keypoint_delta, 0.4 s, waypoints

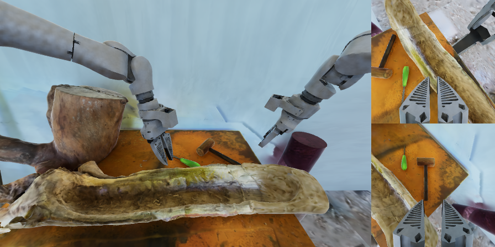R 364 375 499, -17 94 30, 66 -12 74, 59. L -68 388 389, 25 96 -16, -51 -1 -86, 23. Base. Camera 581, 0 50 87, 100 -1 0

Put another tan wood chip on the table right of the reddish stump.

R500500500497500496503499503 L538517477501496487515495491 B500500500
